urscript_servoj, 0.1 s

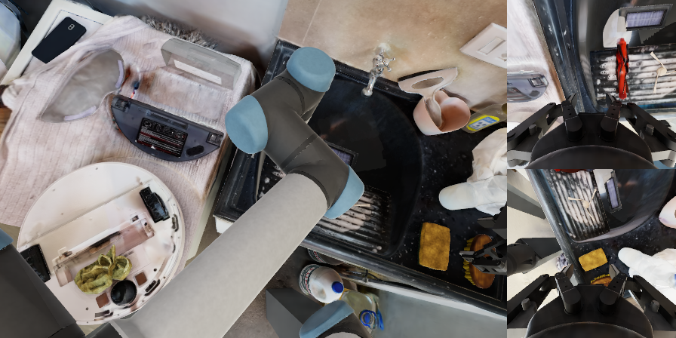R joints -235 -109 123 -103 -90 -105, 306 -505 360, 0 0 -100, 76 -64 0, 74. L joints -229 -56 78 -98 -97 -23, 505 -104 247, -24 9 -97, -42 -91 2, 60. Camera 311 17 935, 23 -12 -97, -3 -99 12
servoj([-4.0950, -1.9102, 2.1453, -1.8054, -1.5707, -1.8243]) # right
rq_move(34) # right
servoj([-3.9888, -0.9846, 1.3578, -1.7116, -1.6878, -0.3946]) # left
rq_move(75) # left

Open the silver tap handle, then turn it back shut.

rq_move(33) # right
servoj([-3.9427, -1.1516, 1.5031, -1.7455, -1.6492, -0.3117]) # left
rq_move(74) # left
